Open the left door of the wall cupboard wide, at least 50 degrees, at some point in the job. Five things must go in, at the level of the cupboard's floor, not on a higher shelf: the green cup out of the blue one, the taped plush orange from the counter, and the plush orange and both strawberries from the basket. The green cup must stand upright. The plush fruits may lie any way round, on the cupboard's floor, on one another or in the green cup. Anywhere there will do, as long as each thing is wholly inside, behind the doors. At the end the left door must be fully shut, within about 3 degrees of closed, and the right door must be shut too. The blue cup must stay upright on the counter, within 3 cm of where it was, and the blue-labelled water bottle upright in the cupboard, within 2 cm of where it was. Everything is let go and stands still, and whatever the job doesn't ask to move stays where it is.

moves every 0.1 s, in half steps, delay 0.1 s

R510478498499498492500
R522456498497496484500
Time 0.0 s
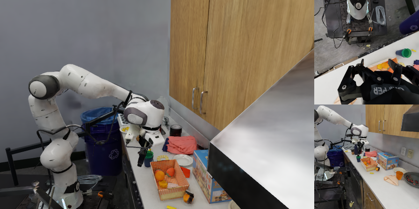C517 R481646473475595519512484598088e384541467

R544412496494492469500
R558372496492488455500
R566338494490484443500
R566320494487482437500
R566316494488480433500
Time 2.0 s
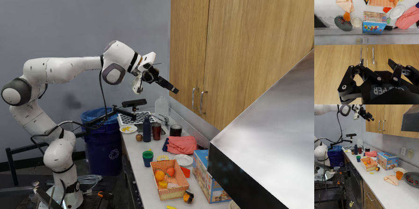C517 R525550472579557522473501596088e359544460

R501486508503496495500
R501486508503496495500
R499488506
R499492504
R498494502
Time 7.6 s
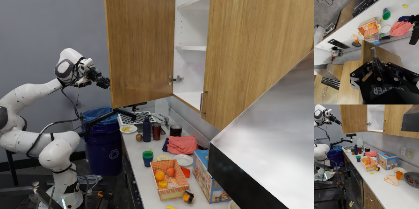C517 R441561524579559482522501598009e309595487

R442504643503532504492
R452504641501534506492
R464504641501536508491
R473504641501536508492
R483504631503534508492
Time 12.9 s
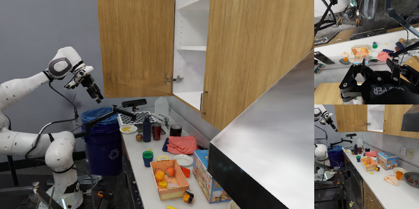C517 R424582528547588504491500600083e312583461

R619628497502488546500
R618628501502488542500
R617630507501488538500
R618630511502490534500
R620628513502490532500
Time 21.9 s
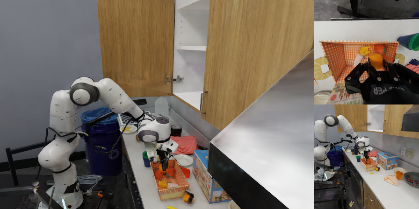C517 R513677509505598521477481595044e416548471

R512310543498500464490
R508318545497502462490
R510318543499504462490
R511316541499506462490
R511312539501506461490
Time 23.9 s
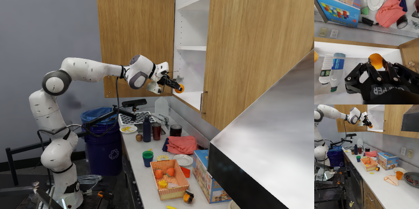C517 R541565547573554541451501587044e388542476

R671494583
R667488582
R652494576
R637504573
R605512554
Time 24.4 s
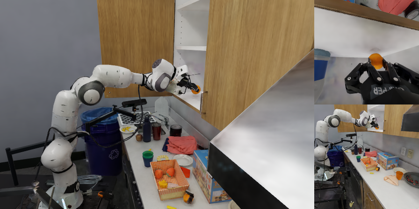C517 R570570562573553543450499586044e421551479

R575516535
R543502515
R520494500496506501490
R507496493494506503527
R500496490492506503527
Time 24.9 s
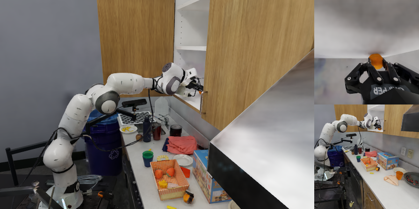C517 R582574570573551545449498586044e435561484

R498496490492506503527
R500494490492506501520
R501486492496506501508
R499484494
R499488496
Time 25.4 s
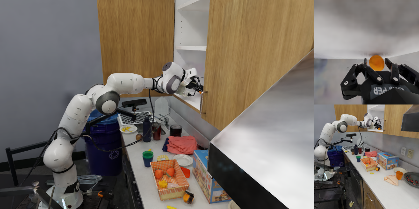C517 R582575569573553542450499587070e436562484

R500494498
hold
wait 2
R484484493
R471466485
R430450464
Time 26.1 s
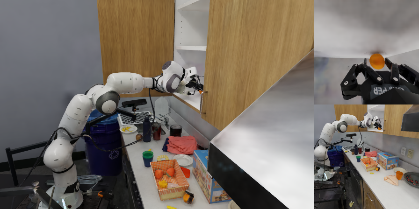C517 R582573568574553541451500587070e434561484

R394440444
R350454423
R319474411
R301498400494498503500
R296518393492502503500
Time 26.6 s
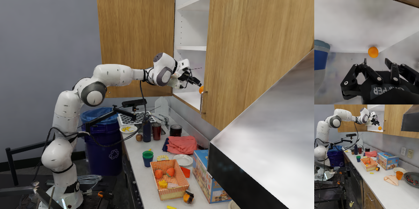C517 R566560561573552543451497587070e418550479

R304552383490510510500
R315576375491518518500
R350620377490528534491
R379650380492534546491
R418672397498538557491
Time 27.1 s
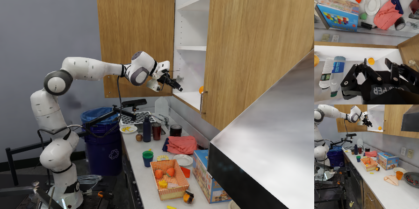C517 R536568545569563536457495590066e386541477

R448682414503540560500
R469688428507538562500
R481688438511536561500
R487688450517532558500
R491690459522530557500
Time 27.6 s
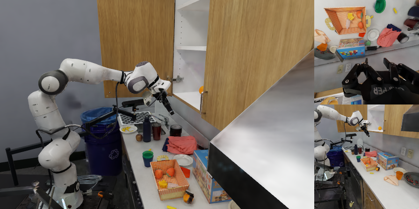C517 R526600529546586523485482597062e383541477

R494688465528528556500
R492686465534528555500
R494680458538530550500
R496676454539530548500
R497670450540530544500
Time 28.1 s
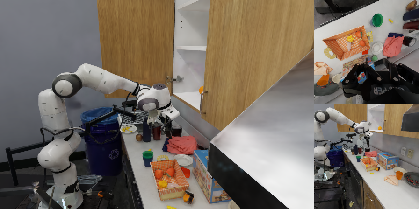C517 R524635521519593531513466593062e400543474

R498664445542530541500
R500660445543528537500
R503660447545528533500
R504654479539522523500
R508646509533518514500
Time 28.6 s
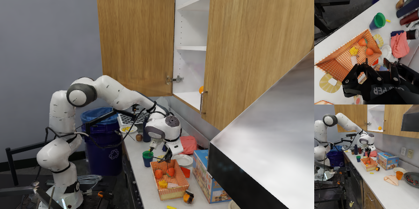C517 R524664510503588548539455580062e418548467

R513612536523510504500
R517582548514508498500
R517542540509504494500
R515512528507504493500
R513496514505504493500
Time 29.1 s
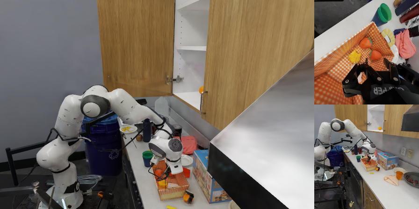C517 R523687513498581558549450572061e434558463

R511492506504504491500
R509494504505504493500
R505496505505504493500
R503498504503504493500
hold
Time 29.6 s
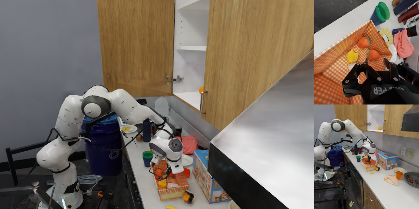C517 R525686514500580559548448570061e434559463

R494502499
R491500497
R493498495
R495496495
R497494496
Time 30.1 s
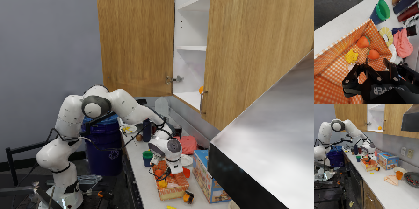C517 R525687515502580560548447570061e434559463

R498494498
R498494500
R498496500
hold
hold
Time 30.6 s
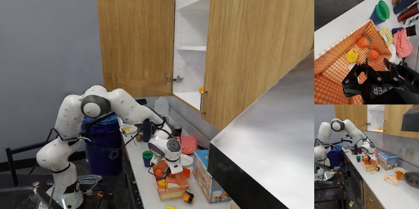C517 R525686514502580560548447570061e434558463

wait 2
R501518514
R501536526502502498500
R502564546
R507588562503502493500
R509592561
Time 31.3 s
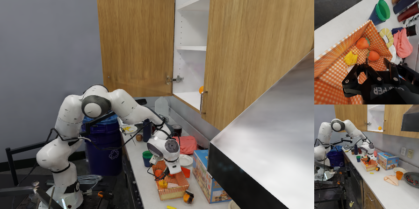C517 R524687516504580560548446569061e434558464

R512586555
R517560536
R522534522
R527518515
R524510512
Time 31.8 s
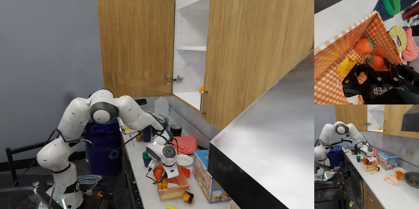C517 R522699524505579561548445568061e441564464

R520512511
R518512511
R516514509500500500460
R514514508500500500460
R509510503500500500460
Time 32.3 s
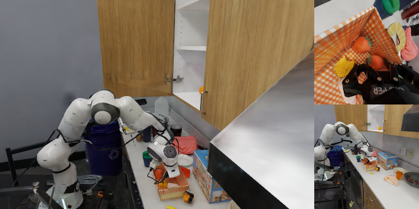C517 R525699525505579561547444568054e442565464

R502510498498500500460
R497510494498500500460
R497510494498500500460
R497510494
R497510494
R495510495
R497510494
R495510495
R495510495
R495510495
R495510495
R495510495
R495510495
R495510495
R495510495
R494492481
R494472467
R492436443
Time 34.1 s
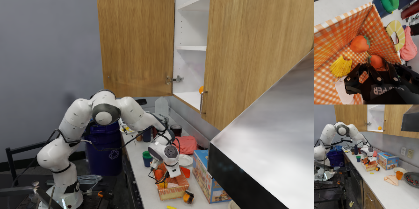C517 R526699526506579561547444568047e442565465

R485398419
R482352424489498498490
R476320433481494493490
R470304469465492488490
R464302501454490482490
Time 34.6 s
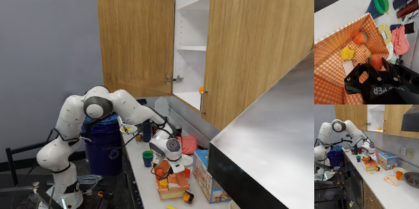C517 R531683516510580559544443570047e433558465

R461306519449490477490
R462312525448488471490
R465318510451488464490
R472322493454488460490
R474324478458488457490
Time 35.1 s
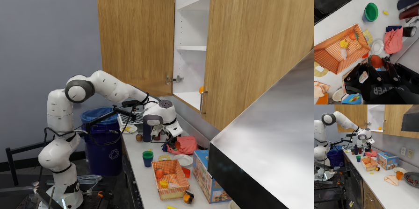C517 R531646524522590538527457586047e410546473

R477326472459488455490
R474326470463488452490
R473326472465488451490
R469326475468484449490
R467326475468480447490
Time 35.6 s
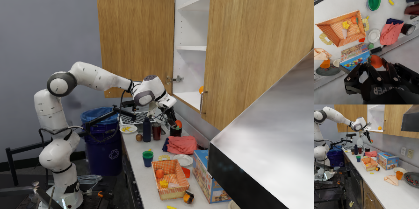C517 R532612525546585525505469595047e390541475

R465328476468476445490
R463330476470474445490
R472334483472470444490
R482338491472466444490
R528376509477470453490
